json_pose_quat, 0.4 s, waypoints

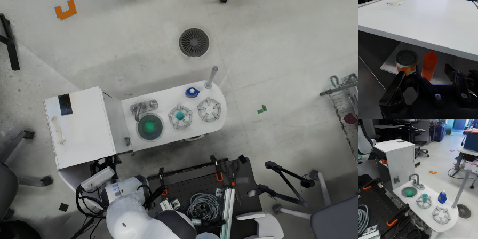R 502 392 297, 83 26 -50, 35 -93 9, 61. Camera 497 21 1503, 7 -1 -100, -19 -98 -1
{"arm": {"position": [0.502, 0.392, 0.297], "rotation": [0.051, -0.847, -0.178, -0.499], "gripper": 0.061}}

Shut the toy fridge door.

{"arm": {"position": [0.436, 0.359, 0.346], "rotation": [0.075, -0.844, -0.191, -0.495], "gripper": 0.046}}
